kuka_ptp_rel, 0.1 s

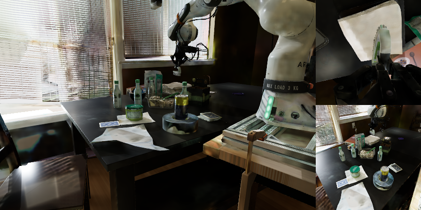R joints -12 48 -17 -75 17 143 -3, 763 -340 225, 33 -17 -93, 47 88 1, 13. Camera -184 778 309, 70 -67 -24, -70 -72 0

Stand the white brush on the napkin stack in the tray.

PTP_REL {A1 -0.48, A2 1.80, A3 0.16, A4 1.95, A5 -0.07, A6 -0.18, A7 0.20}
GRIP(0.2)
